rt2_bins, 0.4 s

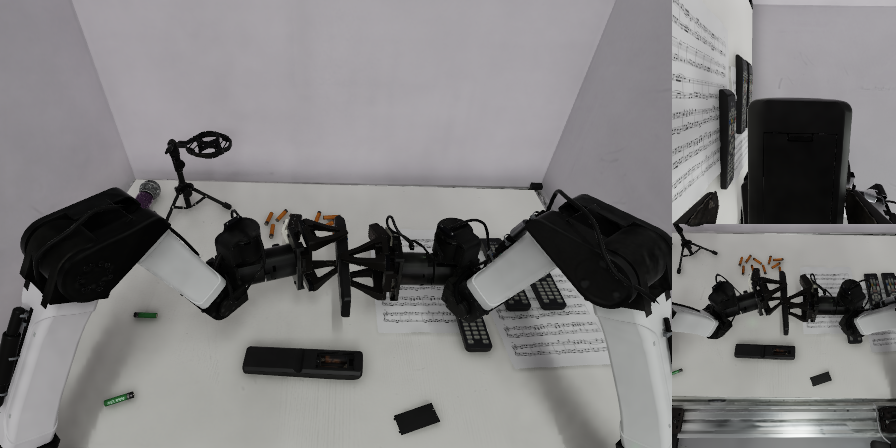R 325 -15 139, 0 100 -1, 2 1 100, 48. L 378 -1 133, 34 -94 -3, 2 -2 100, 78. Camera -176 7 670, 76 0 -65, 1 -100 2

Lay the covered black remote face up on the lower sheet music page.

0 127 126 137 124 123 128 156 120 150 126 129 128 128 41
